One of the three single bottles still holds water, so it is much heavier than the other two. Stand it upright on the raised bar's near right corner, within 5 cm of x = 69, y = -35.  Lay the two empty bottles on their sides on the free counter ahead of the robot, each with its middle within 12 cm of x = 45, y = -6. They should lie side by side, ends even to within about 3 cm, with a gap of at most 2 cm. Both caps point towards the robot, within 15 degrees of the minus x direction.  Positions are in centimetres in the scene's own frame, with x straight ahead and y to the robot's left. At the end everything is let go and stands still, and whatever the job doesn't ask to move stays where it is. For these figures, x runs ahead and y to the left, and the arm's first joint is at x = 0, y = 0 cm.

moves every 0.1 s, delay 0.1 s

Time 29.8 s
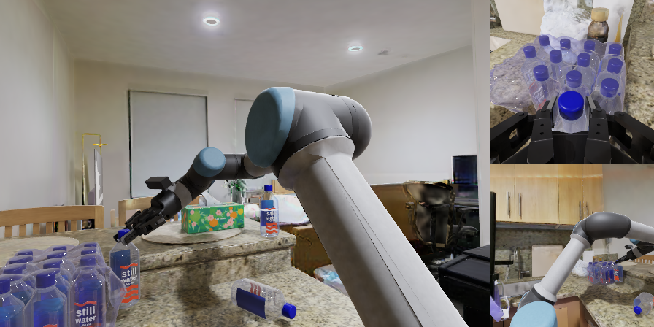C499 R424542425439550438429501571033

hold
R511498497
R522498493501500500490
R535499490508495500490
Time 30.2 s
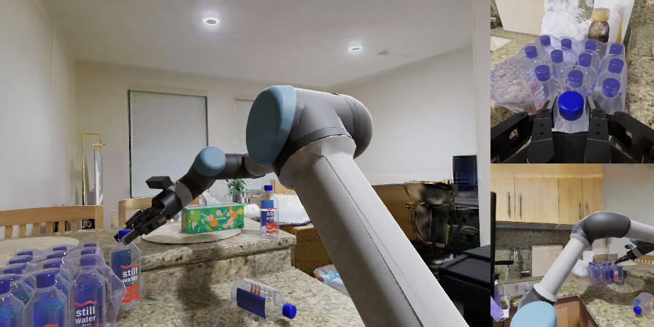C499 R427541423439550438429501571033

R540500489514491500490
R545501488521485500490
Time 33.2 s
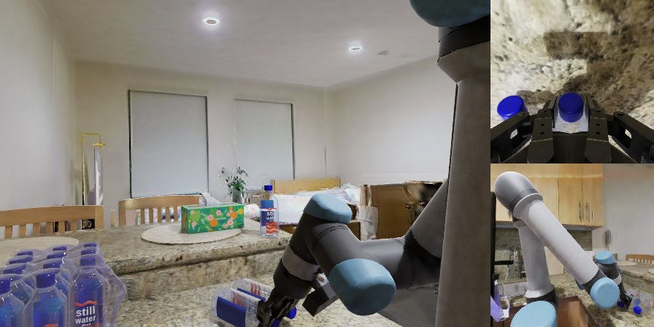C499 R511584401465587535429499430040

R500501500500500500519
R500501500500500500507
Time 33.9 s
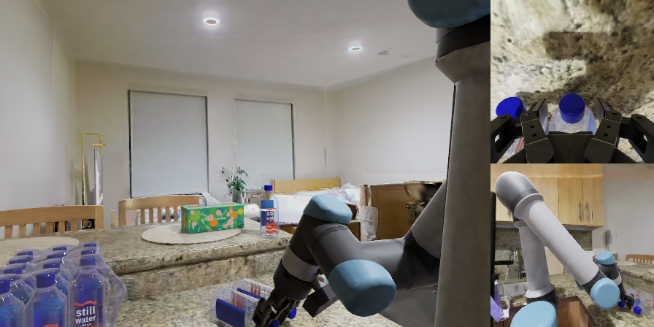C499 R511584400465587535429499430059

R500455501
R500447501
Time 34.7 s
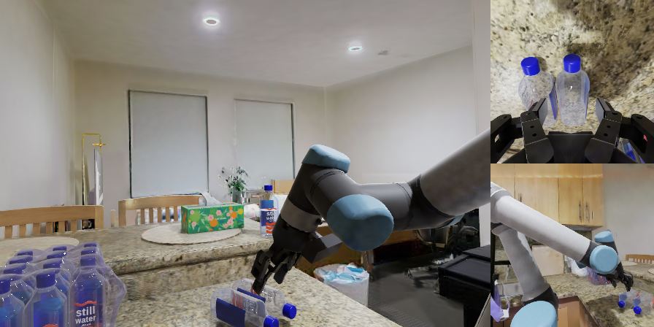C499 R511562401465587535429499430059

hold
hold
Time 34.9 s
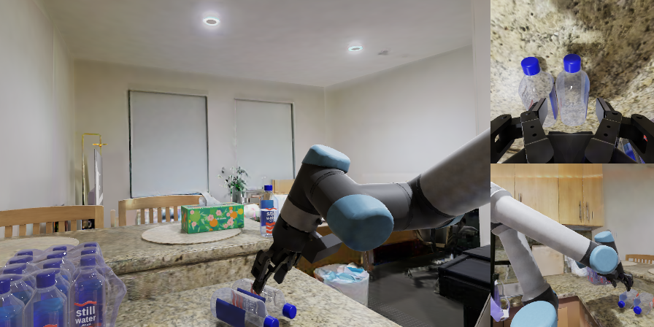C499 R511562401465587535429499430059

hold
hold
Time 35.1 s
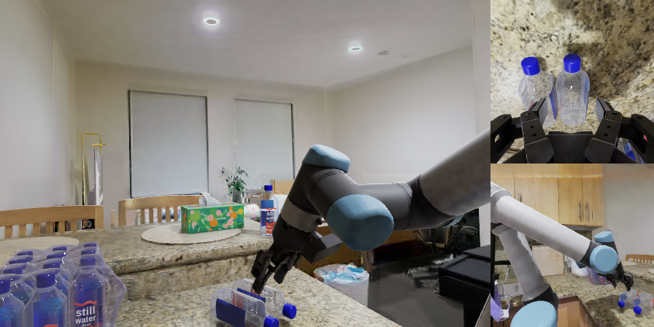C499 R511562401465587535429499430059

hold
hold
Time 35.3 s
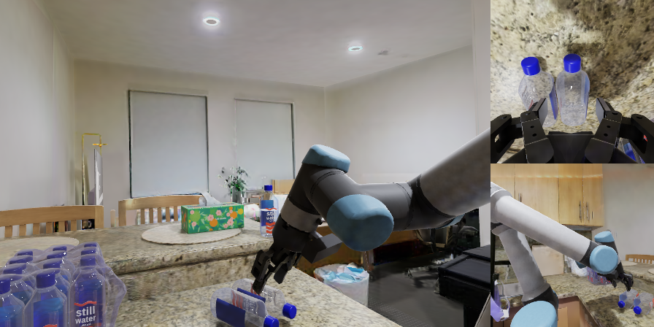C499 R511562401465587535429499430059

hold
hold
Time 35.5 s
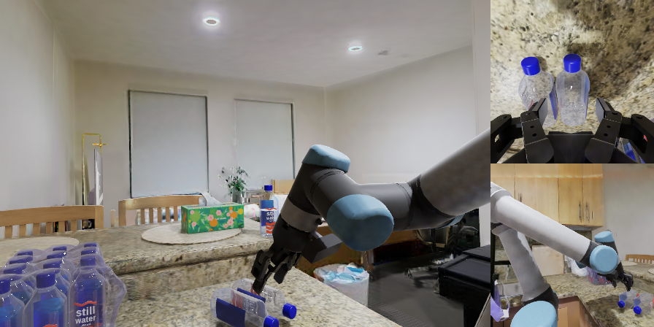C499 R511562401465587535429499430059

hold
hold
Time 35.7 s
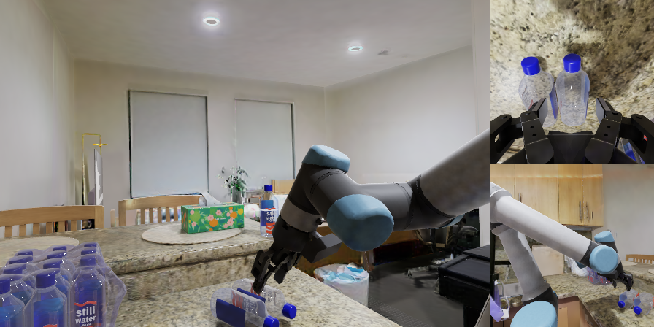C499 R511562401465587535429499430059

done
